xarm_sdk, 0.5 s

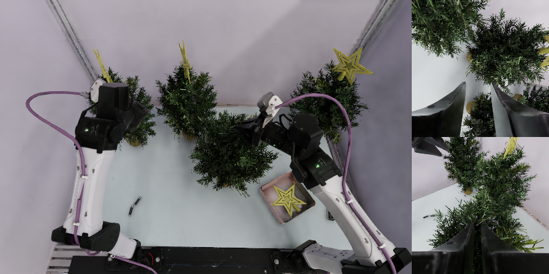R 322 -52 425, 57 82 -5, 82 -57 1, 10. L 380 256 407, 81 13 -57, 50 -66 57, 37. Camera -82 33 980, 55 2 -84, 2 -100 -1
right.set_servo_cartesian([322.2, -51.8, 425.2, 167.6, -87.0, 67.5])
right.set_gripper_position(92)
left.set_servo_cartesian([379.6, 255.5, 407.2, 135.3, -36.5, 67.8])
left.set_gripper_position(359)

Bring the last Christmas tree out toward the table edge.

right.set_servo_cartesian([326.8, -43.8, 411.6, 178.6, -86.0, 57.5])
right.set_gripper_position(0)
left.set_servo_cartesian([379.0, 255.6, 408.9, 135.0, -36.4, 67.8])
left.set_gripper_position(361)
